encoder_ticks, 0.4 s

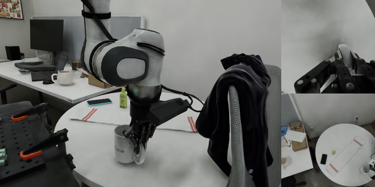R joints -33 34 4 -141 -24 175 -102, 401 -178 67, -1 0 -100, -99 -12 1, 18. Camera 100 -524 404, 61 72 -32, 77 -63 5
1673,2438,2093,445,1771,4037,885,18

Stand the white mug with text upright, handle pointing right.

1679,2460,2084,456,1762,4054,877,0
